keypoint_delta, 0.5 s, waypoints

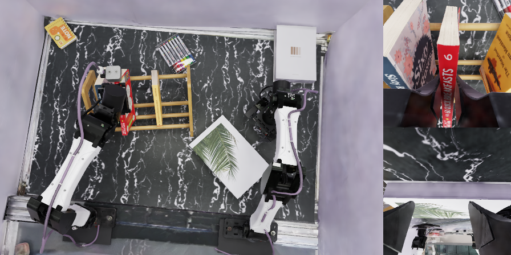R 227 1161 138, -16 98 -14, 67 0 -74, 82. L -240 1030 233, -2 73 68, 100 0 4, 17. Camera 1231, 0 99 13, 100 0 0

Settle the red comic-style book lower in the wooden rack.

R500501500503500496497499503 L498499500480499502514499503
